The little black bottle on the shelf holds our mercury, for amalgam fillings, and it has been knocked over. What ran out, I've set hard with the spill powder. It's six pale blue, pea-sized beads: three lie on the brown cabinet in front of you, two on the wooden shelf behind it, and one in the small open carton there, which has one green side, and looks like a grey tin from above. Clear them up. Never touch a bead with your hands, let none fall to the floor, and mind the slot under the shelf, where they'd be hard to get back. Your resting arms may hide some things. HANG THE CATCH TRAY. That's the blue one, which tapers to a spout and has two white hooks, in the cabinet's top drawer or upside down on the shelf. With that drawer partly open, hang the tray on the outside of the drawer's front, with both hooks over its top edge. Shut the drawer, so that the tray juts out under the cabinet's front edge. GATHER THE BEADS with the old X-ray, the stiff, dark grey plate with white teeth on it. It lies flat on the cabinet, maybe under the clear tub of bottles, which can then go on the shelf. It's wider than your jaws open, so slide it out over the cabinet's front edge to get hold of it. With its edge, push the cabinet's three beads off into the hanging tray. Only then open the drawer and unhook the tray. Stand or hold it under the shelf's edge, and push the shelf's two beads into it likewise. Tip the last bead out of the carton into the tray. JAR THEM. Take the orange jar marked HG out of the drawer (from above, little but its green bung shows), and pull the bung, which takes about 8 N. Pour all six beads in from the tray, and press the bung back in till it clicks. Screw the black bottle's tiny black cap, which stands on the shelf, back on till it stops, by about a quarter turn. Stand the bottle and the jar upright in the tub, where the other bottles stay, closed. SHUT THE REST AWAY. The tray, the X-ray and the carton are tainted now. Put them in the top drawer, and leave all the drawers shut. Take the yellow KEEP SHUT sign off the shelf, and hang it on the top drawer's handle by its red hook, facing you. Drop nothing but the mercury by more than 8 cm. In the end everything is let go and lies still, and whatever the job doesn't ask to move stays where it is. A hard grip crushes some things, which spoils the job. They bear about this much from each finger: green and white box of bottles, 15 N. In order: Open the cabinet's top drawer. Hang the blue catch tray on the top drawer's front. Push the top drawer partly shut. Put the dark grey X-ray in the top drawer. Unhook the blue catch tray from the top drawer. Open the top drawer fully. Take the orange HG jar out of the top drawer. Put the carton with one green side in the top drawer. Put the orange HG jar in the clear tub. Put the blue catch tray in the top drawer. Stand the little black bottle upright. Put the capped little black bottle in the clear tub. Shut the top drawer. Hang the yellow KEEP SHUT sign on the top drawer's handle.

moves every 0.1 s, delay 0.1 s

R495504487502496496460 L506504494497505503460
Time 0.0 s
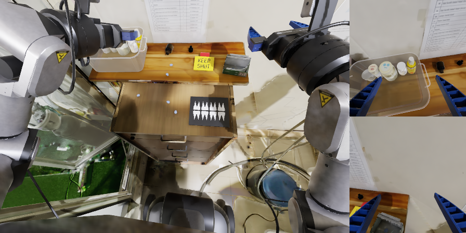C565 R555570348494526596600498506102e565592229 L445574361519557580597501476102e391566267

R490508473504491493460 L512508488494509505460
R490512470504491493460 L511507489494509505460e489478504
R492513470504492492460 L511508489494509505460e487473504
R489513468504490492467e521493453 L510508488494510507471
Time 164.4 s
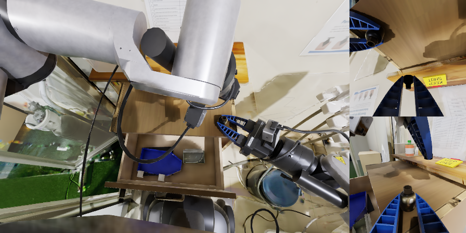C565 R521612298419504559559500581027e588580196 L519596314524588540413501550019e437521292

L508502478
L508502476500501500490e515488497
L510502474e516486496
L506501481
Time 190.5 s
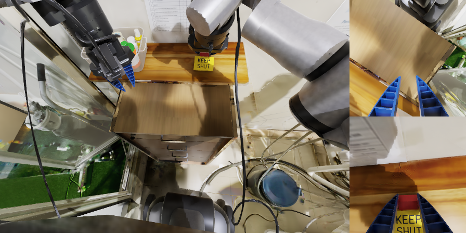C565 R515605363503588547599505484035e552543279 L448595322513597478414500449028e405513284

R486483474500485500500
R485495472500482500500
R485502469500482500500
R486501469500482500500
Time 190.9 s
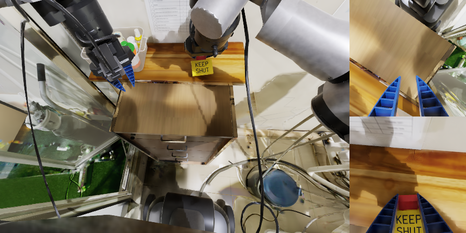C565 R509600353493588547600505506035e561543277 L448595322513597478414500449028e405513284

R485501469500481501500
R485501470500481501500
R485502469500482500500
R484503469500482500500
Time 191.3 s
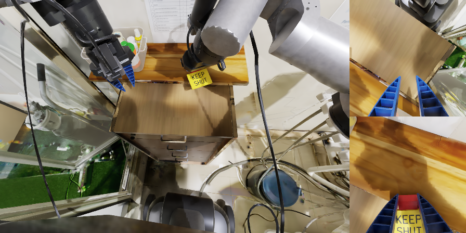C565 R503601341481588543595505532035e568546274 L448595322513597478414500449028e405513284

R484505469500481501500
R485507469500481501500
R486508468500482500500
R485509467500482500500
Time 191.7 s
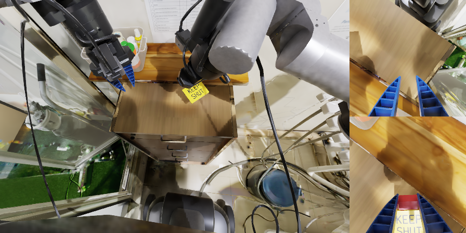C565 R496603328470588536582505556035e572549271 L448595322513597478414500449028e405513284

R485509467500482500500
R487509470499484500500
R491506480499489500500
R493507485500492500500
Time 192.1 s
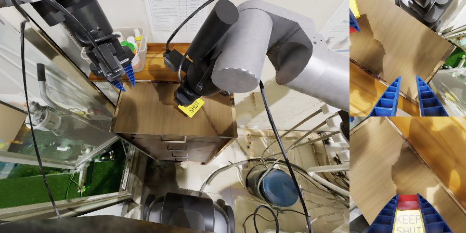C565 R490606317462588528567505574035e574551269 L448595322513597478414500449028e405513284

R493507485500492501500
R493508485500492500500
R495507489500494500500
R496505492500496500500
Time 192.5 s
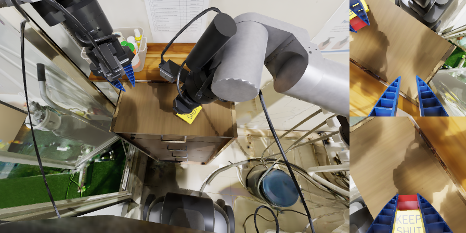C565 R488608312459588524559505581035e574552269 L448595322513597478414500449028e405513284

R498505495
R498506498
R498508499
R499509499
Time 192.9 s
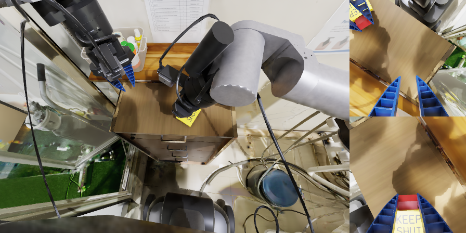C565 R487610310459588523556505582035e574554268 L448595322513597478414500449028e405513284

R500509499
R500505499
R500502499
hold
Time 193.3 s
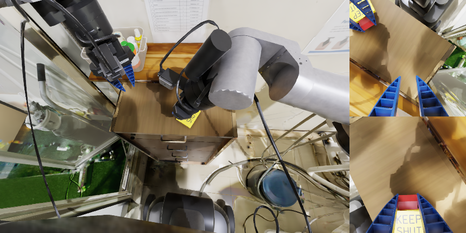C565 R487613310459588523556505582035e574555268 L448595322513597478414500449028e405513284

hold
hold
R500500500500499501517 L500500500500500500540
R500499500500499501517 L500500500500500500540
R510487497500501500511 L500500500500500500540
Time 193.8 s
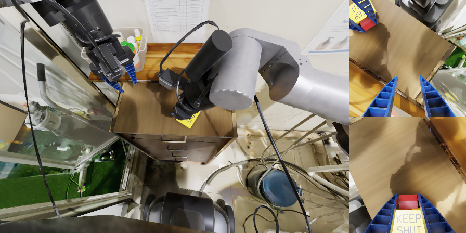C565 R487613310458588523556505583044e575555267 L448595322513597478414500449051e405513284

R517475494 L500500500500500500529
R518471496 L500500500500500500517
R524478499502500501500 L510502496497497497506
R531485500503500502500 L520505493494494494500
